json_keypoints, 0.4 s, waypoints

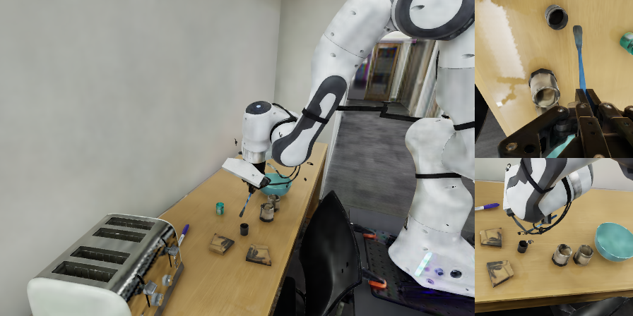R 524 -50 169, 14 -32 -94, 97 -14 19, 7. Camera 240 706 607, 39 -85 -37, -90 -43 2
{"arm": {"points": [507.5, -11.6, 280.9, 511.3, -48.2, 165.9, 537.4, -52.0, 171.1]}}

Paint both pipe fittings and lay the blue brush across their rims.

{"arm": {"points": [511.0, -11.9, 283.5, 518.0, -49.3, 169.3, 537.8, -52.1, 173.2]}}
